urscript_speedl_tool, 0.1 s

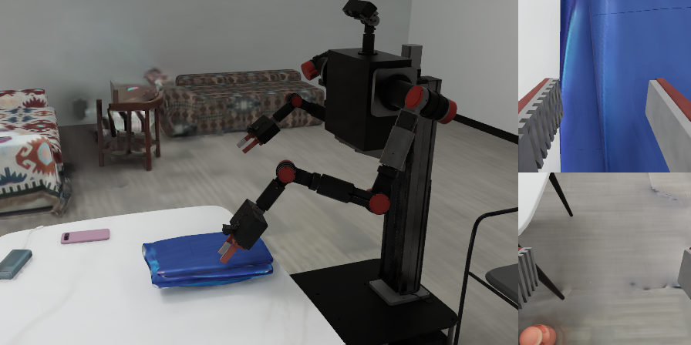R -66 716 2266, -75 61 -25, -32 -1 95, 70. L -100 781 1457, -60 79 -11, -19 -1 98, 41. Camera 888, 0 34 94, 100 0 0

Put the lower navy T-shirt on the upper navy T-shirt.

speedl(in_tool([0.000, 0.000, 0.000, 0.00, 0.00, 0.00]), a=5) # right
rq_move(0) # right
speedl(in_tool([0.004, -0.071, -0.211, -0.02, 0.02, 0.00]), a=5) # left
rq_move(38) # left
